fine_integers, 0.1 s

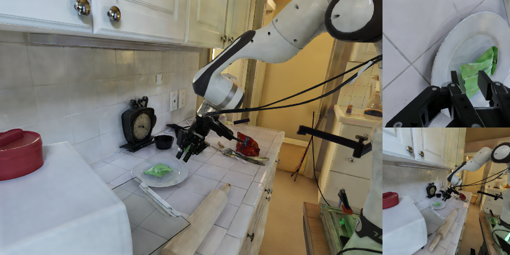R 599 -127 76, 36 39 -85, 55 65 53, 31. Camera 325 624 455, 30 -90 -31, -94 -33 6
59945,-12713,7646,9887,26546,7471,3144

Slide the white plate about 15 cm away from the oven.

57761,-15064,6979,11026,24434,9168,3196
